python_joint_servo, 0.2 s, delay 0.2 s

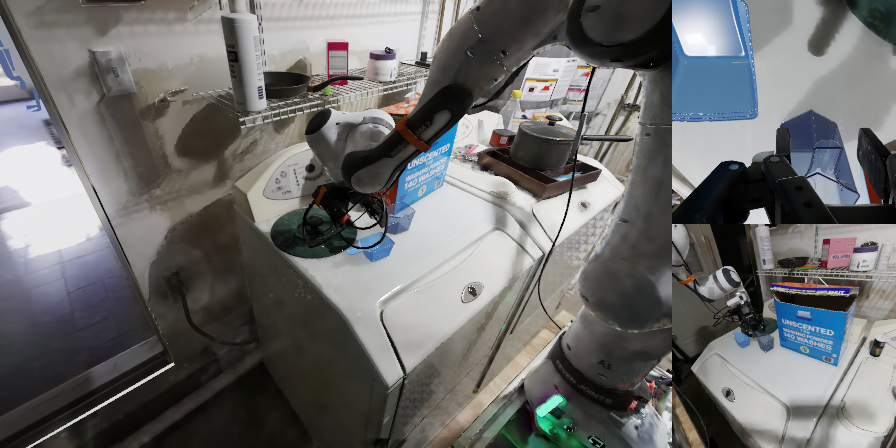R joints -13 17 28 -120 -43 115 139, 527 17 56, -7 -52 -85, 99 -13 -1, 47. Camera 5 549 555, 66 -49 -58, -59 -81 2
arm.servo_j([-0.227, 0.297, 0.489, -2.100, -0.746, 2.012, 2.420])
arm.gripper.move(0.047)

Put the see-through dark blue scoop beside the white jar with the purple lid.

arm.servo_j([-0.229, 0.286, 0.493, -2.108, -0.743, 2.012, 2.417])
